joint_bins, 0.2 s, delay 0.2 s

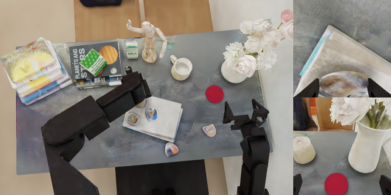R joints 9 13 -11 -125 -16 1 49, 385 -285 215, 93 0 -36, 0 -100 0, 99. L joints 70 -18 -92 76 111 68 -64, 459 92 104, -21 -6 -97, 23 -97 1, 60. Camera 315 70 1002, 16 -2 -99, -10 -100 0

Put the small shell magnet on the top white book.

128 128 128 128 128 128 128 253 128 128 128 128 128 128 128 74
